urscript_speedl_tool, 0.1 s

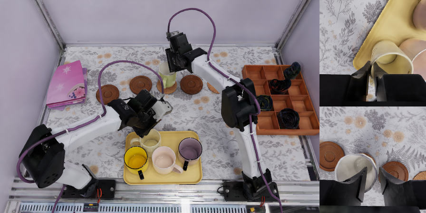R 50 841 706, -21 72 67, 95 0 30, 29. L -68 857 394, 36 90 24, 55 0 -83, 7. Camera 954, -2 86 51, 100 2 0

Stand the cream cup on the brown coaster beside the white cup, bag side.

speedl(in_tool([0.062, 0.002, -0.068, 0.01, 0.03, 0.00]), a=5) # right
rq_move(169) # right
speedl(in_tool([0.061, -0.114, -0.024, 0.18, 0.02, -0.34]), a=5) # left
rq_move(255) # left
